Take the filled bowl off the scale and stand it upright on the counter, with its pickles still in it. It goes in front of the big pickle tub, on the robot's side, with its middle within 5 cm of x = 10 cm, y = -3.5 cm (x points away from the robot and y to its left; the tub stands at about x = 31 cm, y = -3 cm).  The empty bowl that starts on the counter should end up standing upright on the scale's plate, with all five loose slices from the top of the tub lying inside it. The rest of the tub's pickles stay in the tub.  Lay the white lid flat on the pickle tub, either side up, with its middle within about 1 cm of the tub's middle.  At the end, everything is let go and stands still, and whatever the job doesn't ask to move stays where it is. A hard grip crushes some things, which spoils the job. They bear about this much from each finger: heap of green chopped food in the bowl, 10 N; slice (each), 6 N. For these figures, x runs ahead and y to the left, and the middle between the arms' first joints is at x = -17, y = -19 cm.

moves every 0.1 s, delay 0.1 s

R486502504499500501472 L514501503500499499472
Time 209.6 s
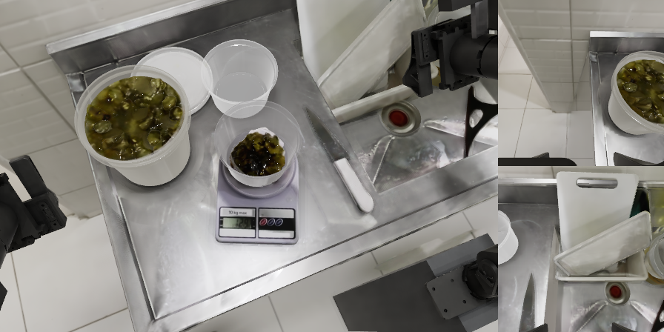C568 R578644353474570567592498538074 L424639289471561574593499537074

R471503508498500502472 L527502506501498498472
R460506512496501503486 L537503508501496497487
R467513510494501502508 L527504504501494497508
R469516510494503501500 L525507503500492497500
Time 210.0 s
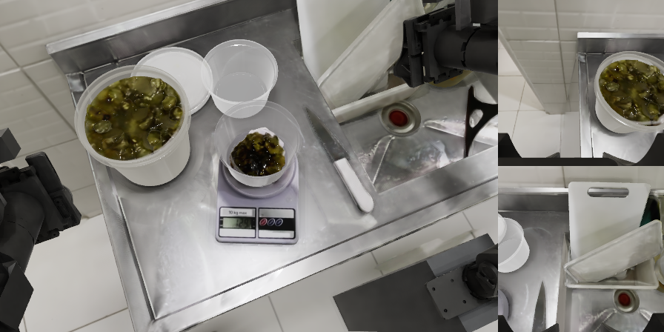C568 R569643355470569566592501540047 L434638292474560575594496535047

R466514511494503501500 L527510503499491497500
R459512513495503502500 L534511505499492497500
R468513510495503502500 L524511503499492497500
R469514510495503501500 L523513503498491497500
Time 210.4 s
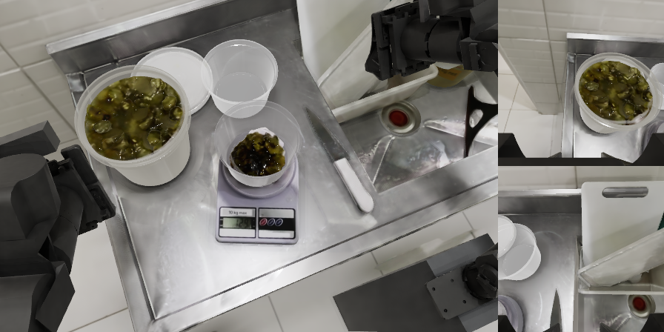C568 R557644358468570564592505540046 L445638294474559576593493537045

R466514512495503501500 L526515505497490497500
R459515513494502502500 L533517507497491497500
R468517508494502501500 L524514507497492498500
R468519508493502500500 L523511507498491498500
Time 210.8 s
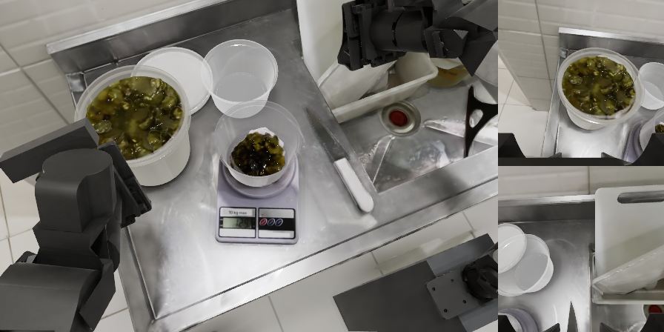C568 R546645362466571562592510539046 L456640295473560575591490541045

R465518509494502500500 L527508508499491498500
R459519511494502501500 L534509509499492498500
R469521506493502500500 L525510507499493498500
R472525510493502499500 L524512509499492498500
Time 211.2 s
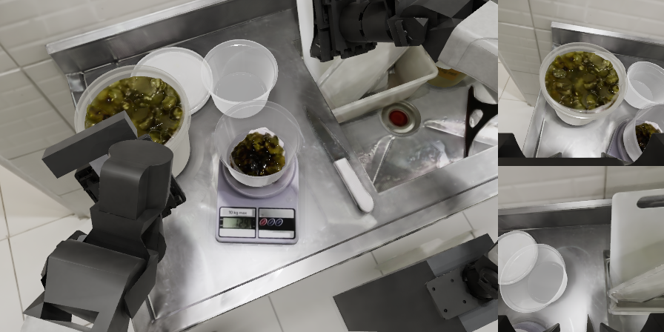C568 R534646366464571560591514538046 L467641298472560574589487544045

R471528515494502499500 L526513512498492498500
R465531519494501499500 L534514515497493497500
R473531512494501498500 L526514511497494498500
R477534514495501497500 L522517515495495497500
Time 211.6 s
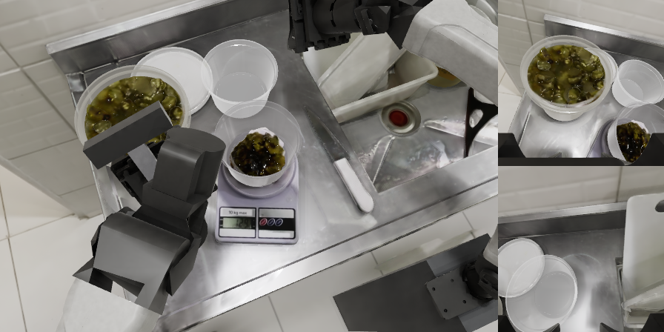C568 R525649373463572559591517537046 L477643301471562573586484548045

R478535519496501497500 L522519519494496497500
R477538523496501497500 L525522523492497496500
R482539517495500496500 L523523517492499497500
R491534508495500496500 L520523515492500496500
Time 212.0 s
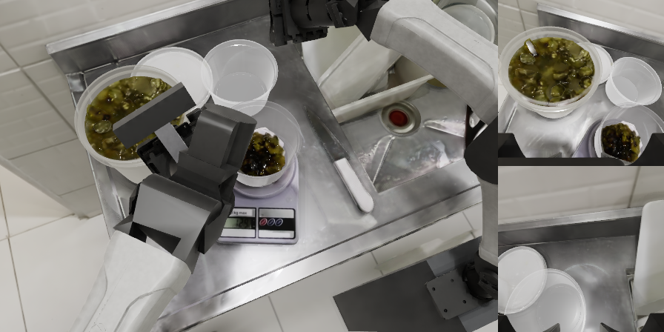C568 R517654380462572559591518537046 L484646308470566569584483552045

R497525501496500497500 L518521514491501496500
R499518499497500497500 L517521513491502496500
R499517499497500498500 L514522512491502497500
R499516499497500498500 L511522508492501497500
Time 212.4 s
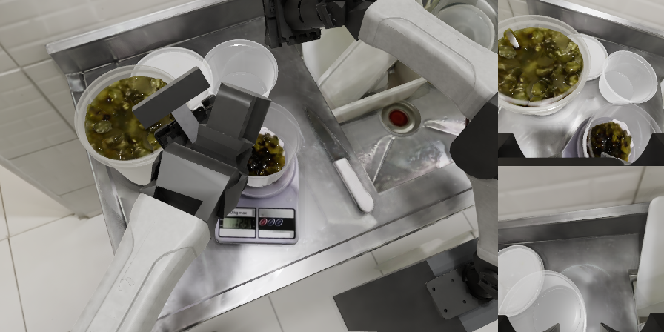C568 R516657381463573558592517536046 L489648313473570566583482553045

R499517499497500498500 L510520507493501498500
R499516499497500498500 L508519506493501498500
R499515499497500498500 L507518506493501498500
R499511499 L506519505493501499500
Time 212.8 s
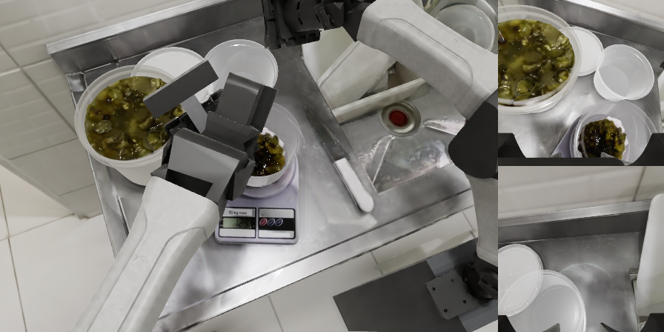C568 R516660381464574557592517536046 L492650315476573564584482552045

R499505498 L504520505493500499500
L502519503493500499500
R500498498 L500518502494500500500
R500498498 L499516501494499500500
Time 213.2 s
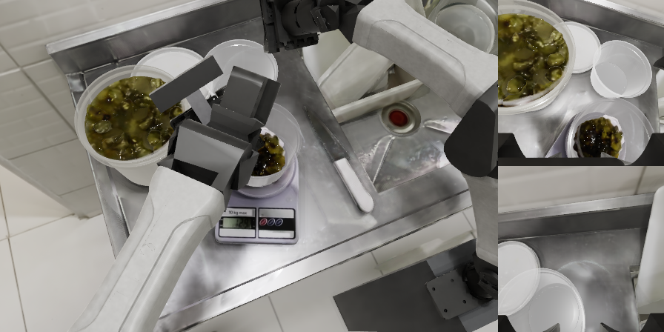C568 R516662381465575556592516536046 L494651317478574563584482551045

R500498499 L499515500495499501500
R500499499 L499516500495499501500
R500498499 L499516500495499501500
R500498499 L499514500496499501500
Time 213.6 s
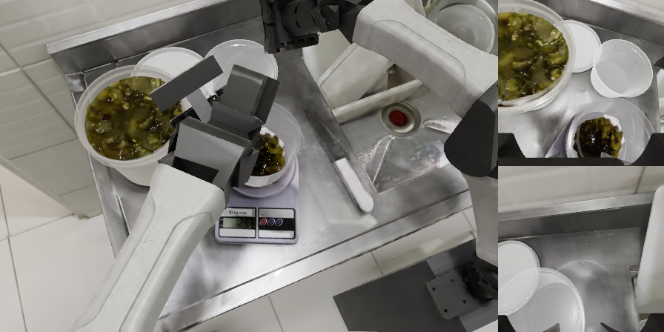C568 R516662381465575556592516535046 L494652317478575562584482552045

L499509500
L499502500
hold
hold
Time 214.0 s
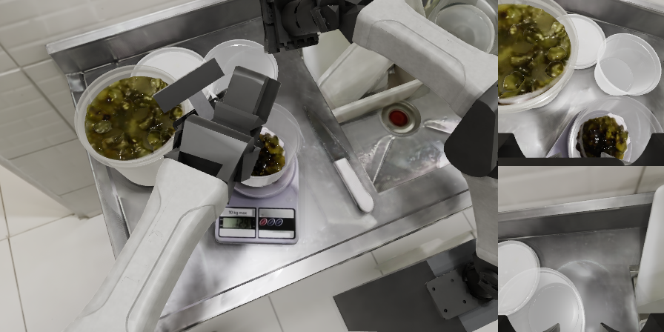C568 R516662381465575556592516536046 L494655317477577560583484553045

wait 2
R496507503 L496510504
R492515506 L492519508499501500500
R490523507 L492529506
R490531507 L493537499496501502500
R495531504 L498531495496502502500
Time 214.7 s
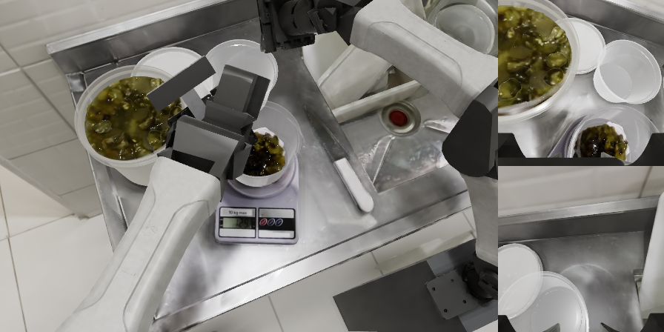C568 R514663382463573557591517536046 L492658320477576561582481554045

R499533501497501497500 L500527495496503502500
R502533500497501497500 L500525496498502502500
R502535500497501497500 L499526495497502502500
R503533499497501496500 L498523493497502502500
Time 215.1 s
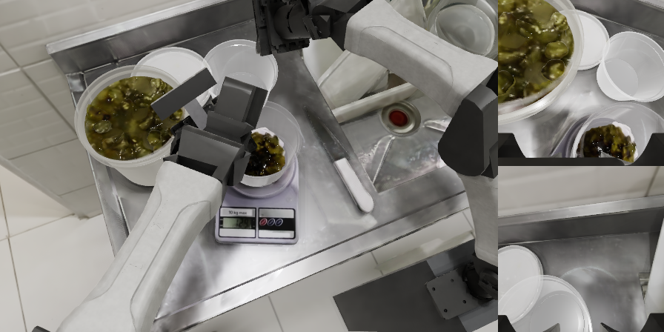C568 R512666383462572558591518537046 L492664320478576561582481554045

R503531499497501497500 L499515495498502502500
R503529500497501497500 L499511496498502502500
R503531499497501497500 L499508496498502502500
R503530499497501497500 L499508496498502502500
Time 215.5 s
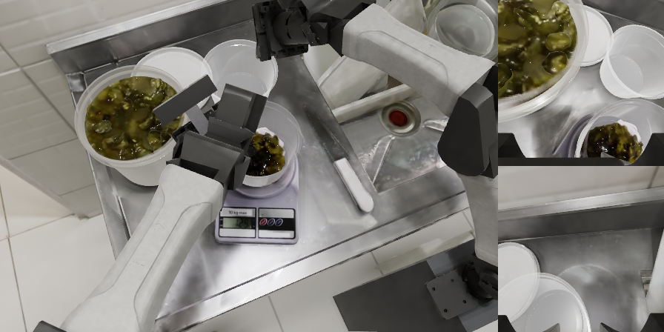C568 R512669383463573558591518537046 L492667320478577560582482554045

R504531498497501496500 L499508496498502502500
R504529499497501497500 L499507497
R503526499497501497500 L500505498
R504524499497501497500 L500503499
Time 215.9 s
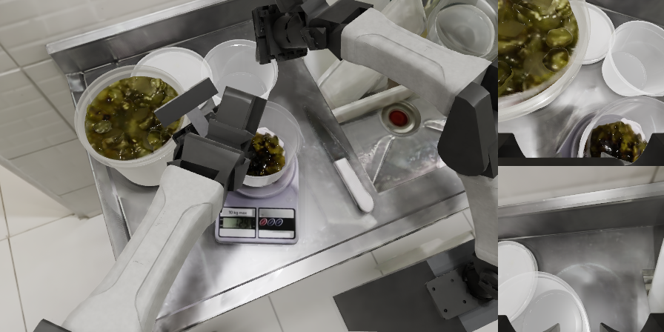C568 R512672383463573558591518536046 L491668319477577559583484553045

R504522499497501497500 L501502499
R504522499497501497500
R504522499497500497500
R503520499498500497500
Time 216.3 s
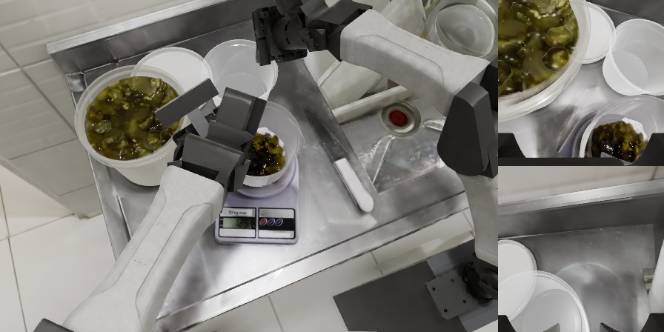C568 R512673383463573557591518536046 L491669319477577559584484553045

R503513500
R502505501
R501498502
R501497502
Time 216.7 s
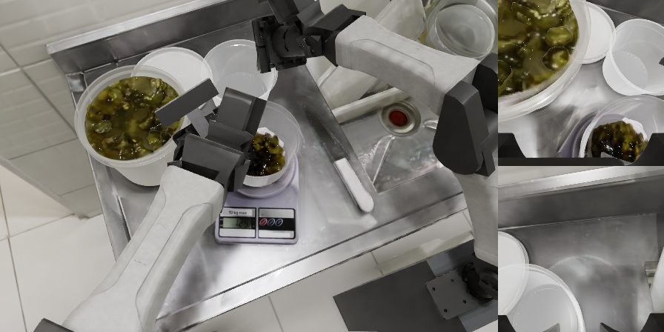C568 R513679382465575555592517536046 L491669319477577559584484553045

R501497501
R501498501
R501498501
R501498501
R501498500
R501498500
R500497500
R500496501
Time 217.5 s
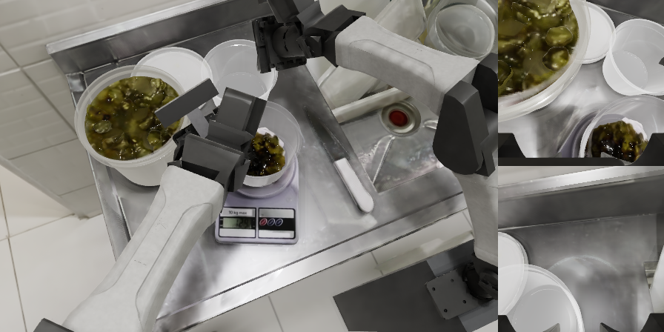C568 R513679383465575556592516536046 L491669319477577559584484553045

R500496501
R500496501
R499496501
R499496501
R499496501
R499496501
R499496501
R502496502500500500460 L499500500500500500460
R505496503500500500460 L499500500500500500460
R503496502500500501469 L500500500500500500470
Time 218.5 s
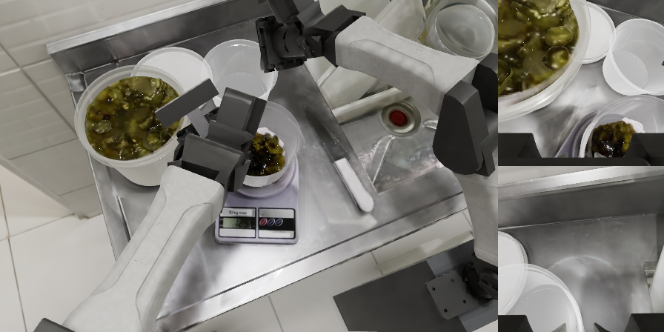C568 R513679382465576556592516536021 L491669319477577559584484553019

R502496502500500501490 L500500500500500500492
R503496502
R502496502
R502496502
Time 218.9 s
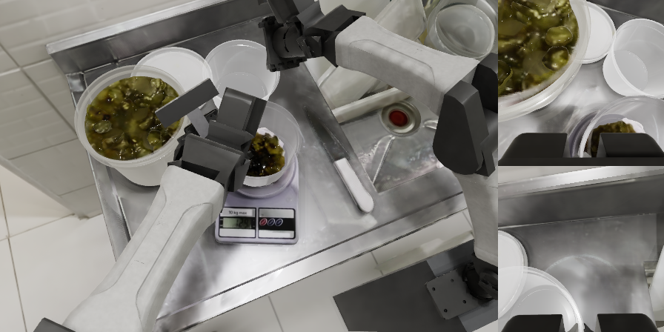C568 R513679382465576555592516536004 L491669319477577559584484553003

R502496502
R502485502 L500492499
R502474502 L499484498
R500463503 L496478494
R495454506504500504497 L494472492
R495460505504500504497 L496472495504500498498
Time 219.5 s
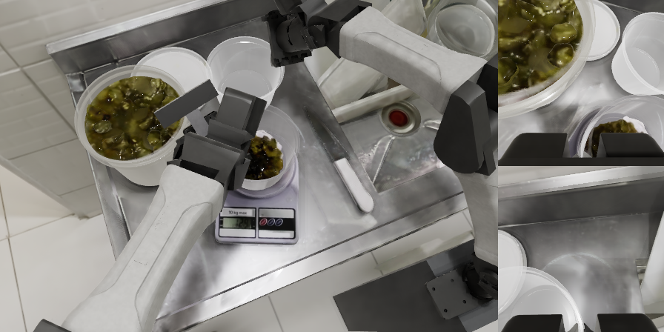C568 R515674382467578554592515535004 L490669317476579556584487553003

R497469504503500503497 L497472498505500498498
R498477502 L498473500505500498498
R498480503 L498474500505500498498
R498483503 L498473501506500498498
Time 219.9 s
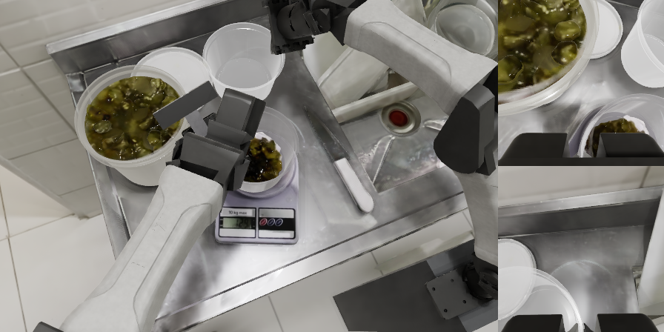C568 R515666383466576555592515535004 L490669315476580555584489553003

R498485503 L498473501506500498498
R498487502 L499475502506500498498
R498489502 L499479504505500498498
R498494502 L500486504504500498498
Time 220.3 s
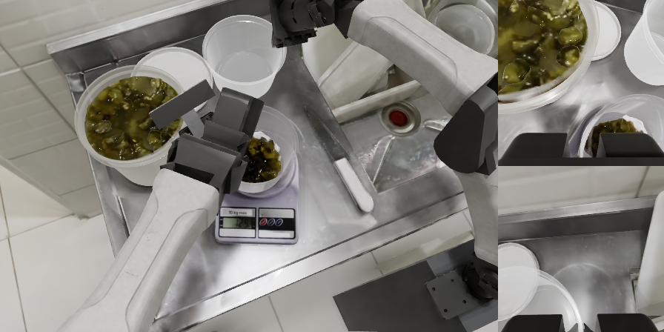C568 R515661383466575556592516536004 L489665315476579557584487553003

R498498502 L500492504
R498499502 L501498502
R497499502 L502499502
R497499502 L502499502
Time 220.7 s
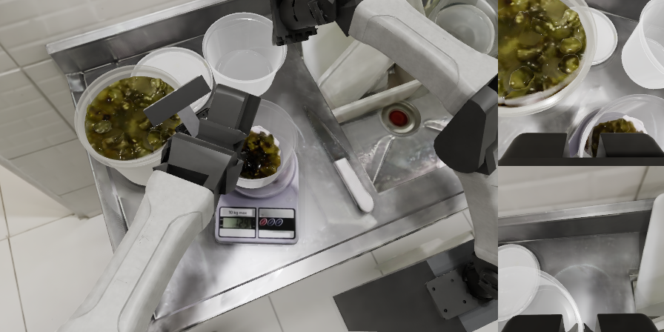C568 R515660383465575556592516536004 L489662315477578558584485553003

R498502501 L502499502
R499505500 L501500502
R499506500
R499506500
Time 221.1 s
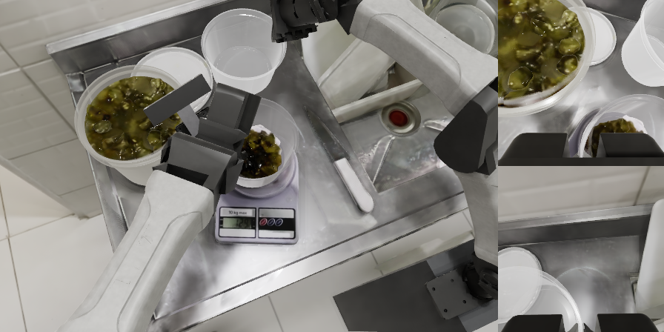C568 R515659384465574557592516536004 L489662315477578559584485553003

R499506500
R499505500
R500503500
hold
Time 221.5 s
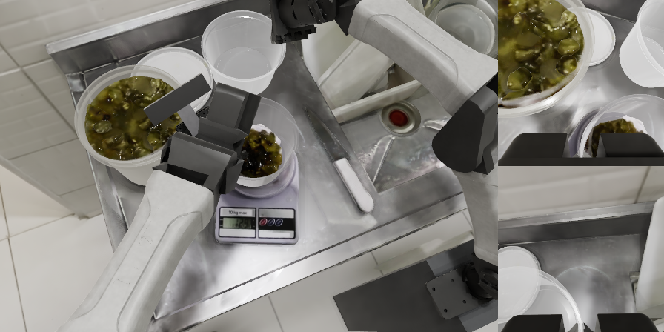C568 R515660384465575557592516536004 L489662316478578559584484552003

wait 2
L490502489
L479504478
L472506469
R502500485500498500497 L469507463497500502498
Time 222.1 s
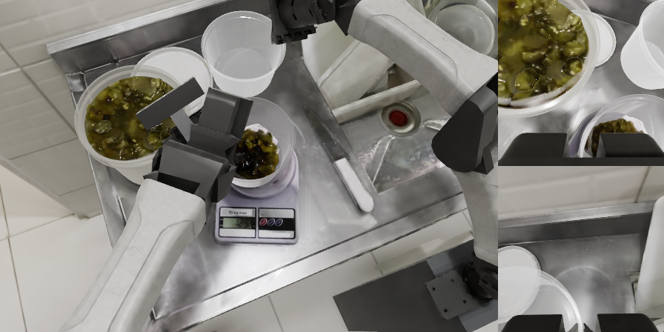C568 R515660384465575557592516536004 L486661313478576561583482553003

R503500470500496500497 L470510463497501501498
R506497459499495499497 L473512464496501501498
R503481454502494502497 L472514463496501501498
R498470451504493504497 L472514463497502501498
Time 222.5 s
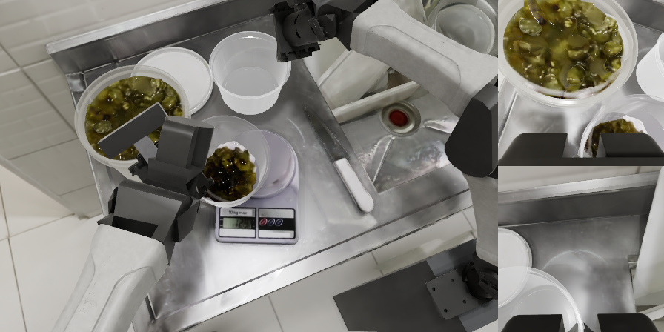C568 R518668377468579553592514536004 L476661304477576561583482553003

R499469452504493504497 L474515464496502501498
R501476452503493504497 L474514464496502501498
R503483452503494503497 L474515464496502501498
R504487453502494502497 L475516464495502501498
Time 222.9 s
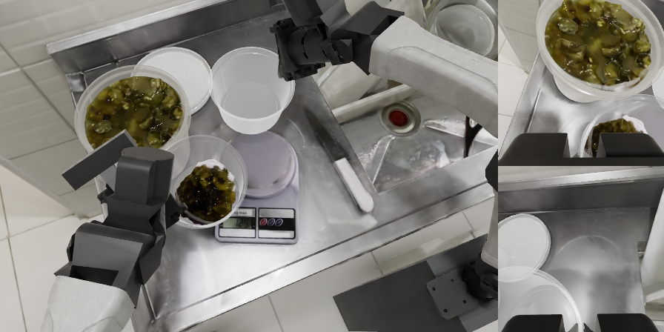C568 R518663364462576552589515542004 L466661294477575562582481554003

R503487452502494502497 L475518464495503501498
R503487452502494502497 L475521463495503501498
R504487459502496503497 L480522468495503500498
R503494469502497503497 L487530475495503500498
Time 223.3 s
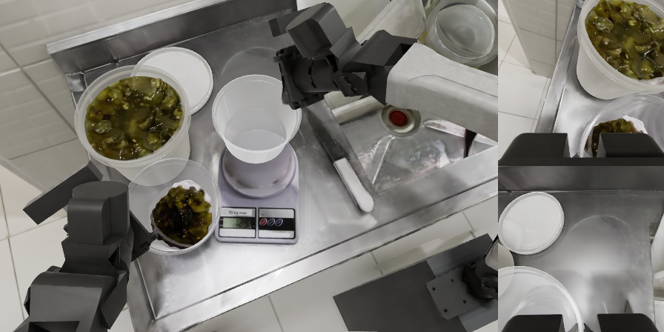C568 R519664349459577549586515549004 L456662284476575562582482555003

R503501479502499503497 L493536482495504500498
R504504483 L497538482493503500498
R503504487 L499537484492503500498
R502499490 L501531489494502499498
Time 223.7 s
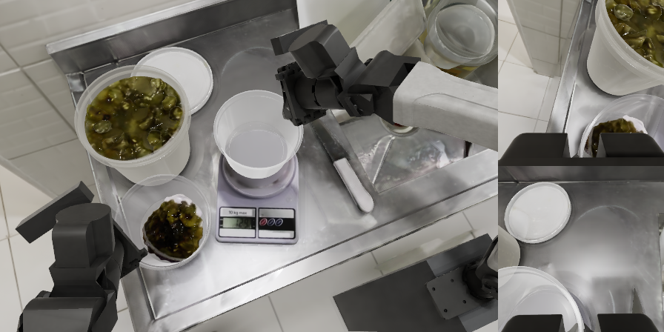C568 R520667344457577547585516551004 L453668280476575562583482553003

R501496493503500502497 L501529491495501499498
R502496493503500502497 L501528490495501499498
R502495493 L501527489494501499498
R503496492 L501526488494501500498
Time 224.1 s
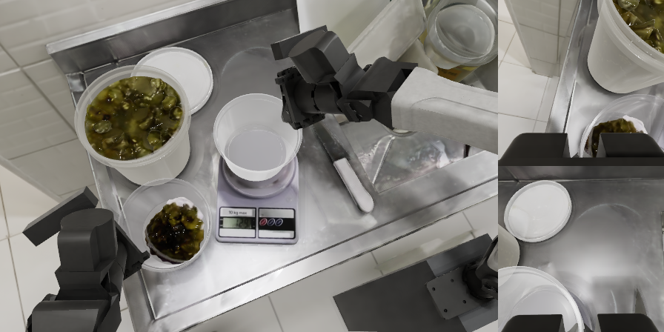C568 R519668344456576548584517551004 L453672281477574563583481552003

R503496492 L502525489494500500498
R503496492 L502526489494500500498
R503496492 L502526489494500499498
R503496492 L501524489493500499498
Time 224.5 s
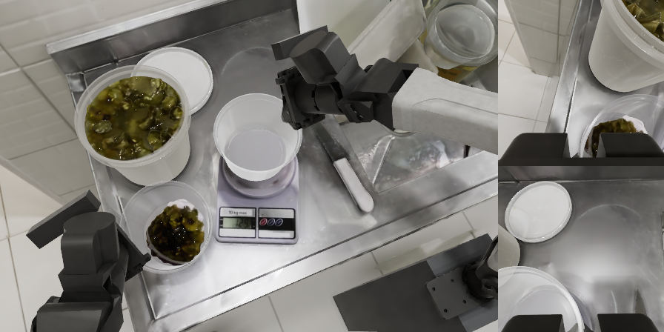C568 R519668344456575548584517551004 L453675281477574563583481552003

R502496493 L502522489493501500498
R501496496 L502521490493501500498
R501496499 L502521489493500500498
R501496500500501501533 L502521489493500499534
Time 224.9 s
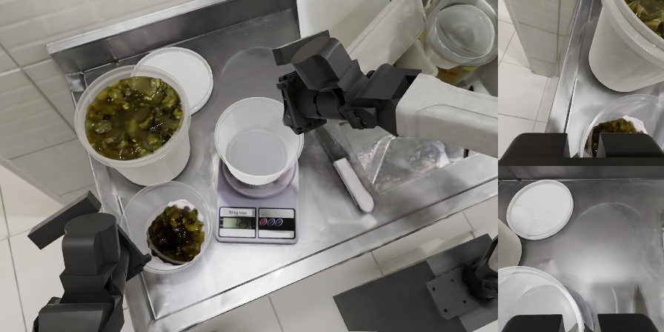C568 R520668342456575549584516552004 L453675281477574564583481552003

R501497500500501501533 L501521489493500500534
R500498500500500500526 L501518490494500500526
L501515492495500500505
L501509495497500500500
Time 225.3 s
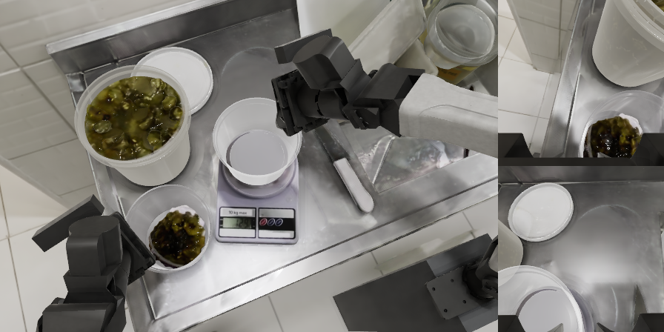C568 R520667342455575550584517551037 L453679279477576561583483553037

L500504498
hold
hold
hold
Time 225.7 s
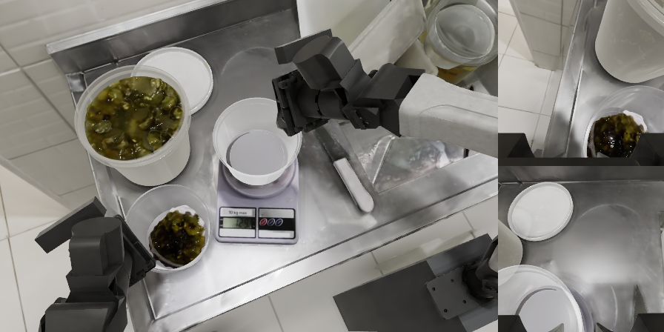C568 R520667342456575549584516551037 L453680278477577560583484553036

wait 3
R503477500 L500477501501503504500
R506453499 L499454502503506508500
R513440517508499503508 L499430508506509512500
R520435537516497507508 L497412518512511515500
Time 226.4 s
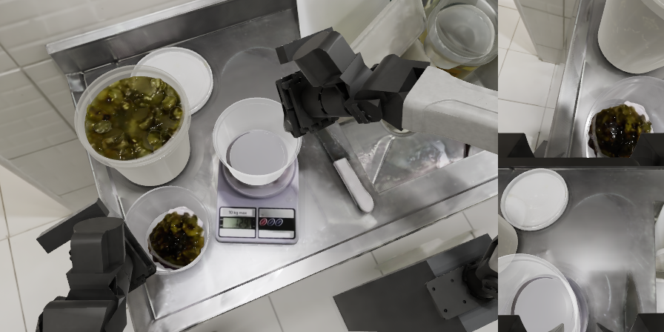C568 R523663340460579546585514551038 L453677275478580555585488551036

R530450541517497504505 L496419523513511514500
R532464542515496502500 L496434524510511512500
R527473536514494501500 L498447523506512511500
R517480524510493500500 L499463517503509509500
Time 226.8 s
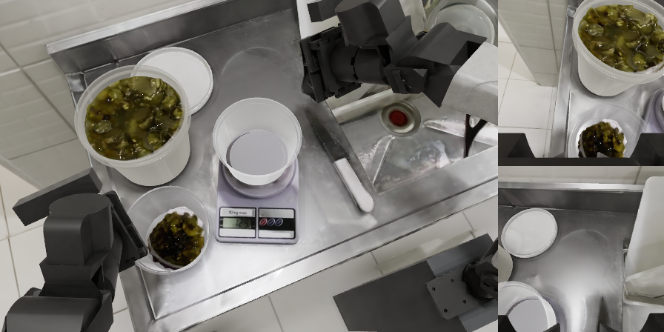C568 R532649352458569558585509552046 L453655282477571566591492541036

R518481522510493500500 L502472523502511506500
R520480524510493500500 L504477530501512504500
R525477530512494501500 L506476539502515502500
R520480523510495501500 L506479530502513501500
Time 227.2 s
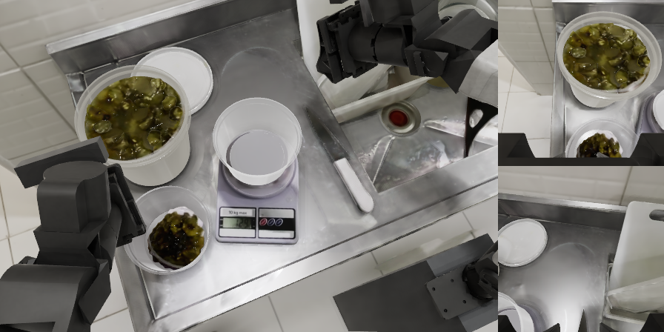C568 R539645361456564563583503555046 L454649291480571568595497532036

R510486511506495501500 L506480532503513500500
R502492501503495501500 L506481538503513499500
R499493500502495501500 L507483546503515498500
R500493500502497502500 L505486533503511499500
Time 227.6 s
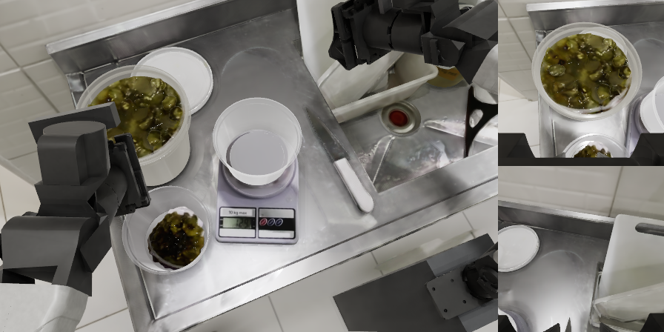C568 R542642365455561565582500557046 L456648302489572569598495520036

R500493501502497502500 L506485532503512499500
R501493501502498502500 L506483533504511499500
R501494501 L505483535503511498500
R501496501 L503487529502510499500
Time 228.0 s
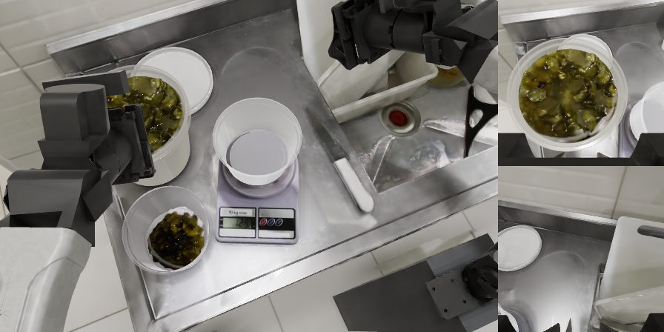C568 R542641365453560565581500559046 L458647313499572569599492510036

L502488522502509499500
R501502500 L501489517501508500500
R501503500 L501491515499506500500
R501503500 L500492514499505500500
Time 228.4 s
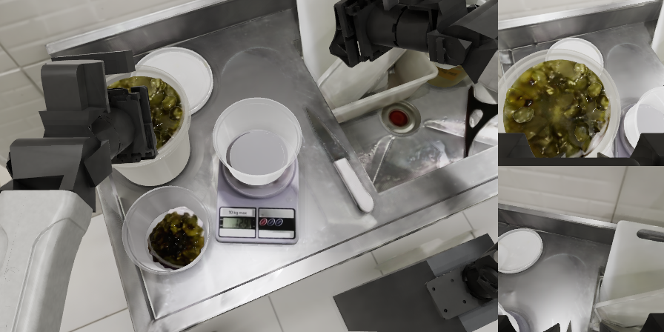C568 R542640365452559565581500559046 L460648319506573568599490502036

R501503500 L499494513500505500500
R501503499 L498493512500504500500
R501503499 L498492512500504501500
R500502500 L498492512500504501500
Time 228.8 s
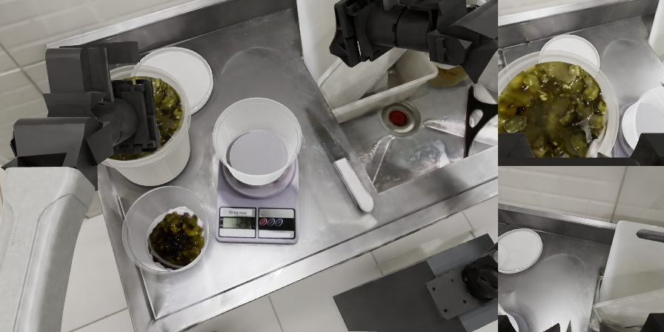C568 R542640365452559565581500559046 L461649322509576565599489499036

L498492510500504501500
L497491507501503501500
L496490505502502501500
L496490504503501501500
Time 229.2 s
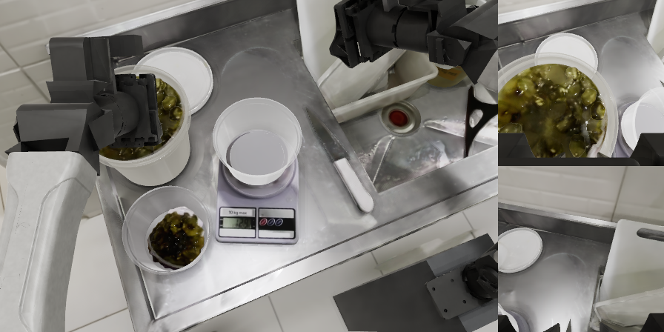C568 R542640365452559565581500559046 L461650324511577562599488497036

L496490504503501501500
L496490504
L496490504
L498494502
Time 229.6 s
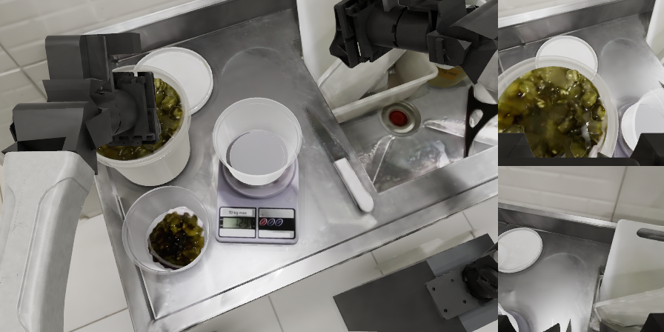C568 R542640365452559565581500559046 L461648325511576564599489496036

hold
hold
hold
L501510502
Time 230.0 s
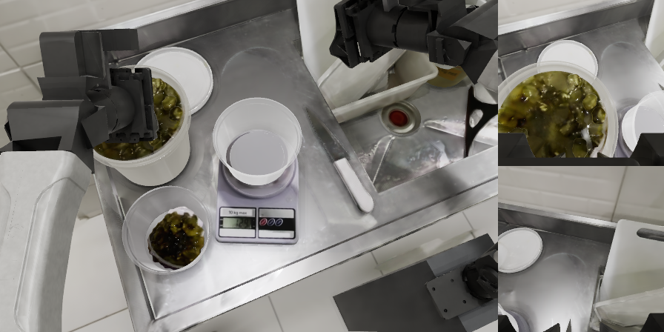C568 R542640365452559565581500559046 L460647325511575565599489495036

L502517505
L502519504
L502526500496500500500
L502528499496500500500
L503527499497500500500
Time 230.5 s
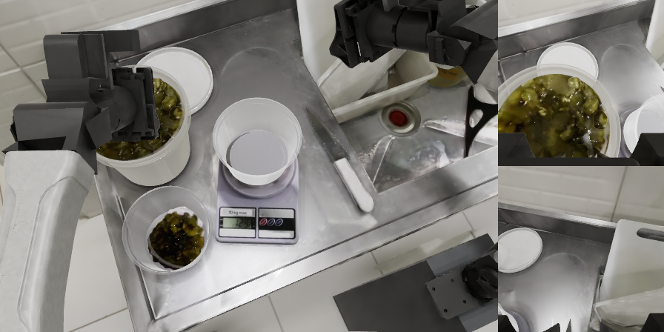C568 R542640365452559565581500559046 L460649327511574566599489495036

L503523498496500500500
L503520496497500500500
L502519497
L502520495
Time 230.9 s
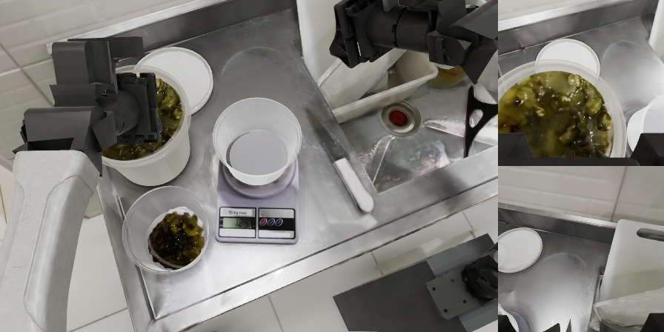C568 R542640365452559565581500559046 L460653328511575565599489495036

L503518495
L503514495
L503510495
L502508496
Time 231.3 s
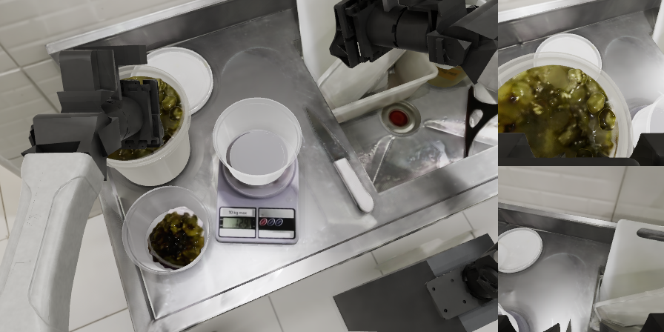C568 R542640365452559565581500559046 L460657327511576564599489495036

L502506496
L503505496
L503505496
L502505496
L501503496
